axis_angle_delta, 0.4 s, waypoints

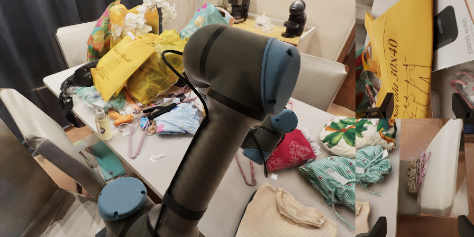R 369 -352 419, 47 2 -88, 1 -100 -2, 88. L 644 320 75, 53 59 -61, -41 -45 -79, 73. Camera -119 -4 707, 55 54 -64, 70 -71 1

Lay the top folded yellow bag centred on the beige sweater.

left position: 2.6 2.2 -3.0; rotation: -0.99 -0.11 -0.04 0.5; gripper: 4.9
